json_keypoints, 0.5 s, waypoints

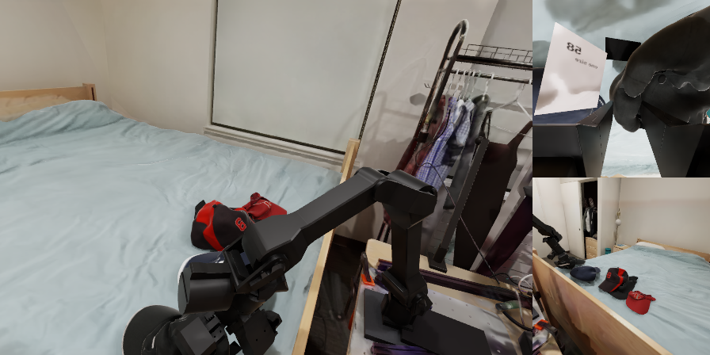R 364 219 123, 41 -18 -89, 35 94 -2, 26. Camera 212 536 592, 24 -88 -42, -94 -31 11
{"arm": {"points": [314.0, 240.5, 230.3, 355.8, 197.7, 123.7, 371.8, 241.2, 122.6]}}

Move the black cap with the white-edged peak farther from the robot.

{"arm": {"points": [454.7, 173.5, 237.0, 510.5, 151.5, 132.6, 516.4, 170.6, 133.6]}}
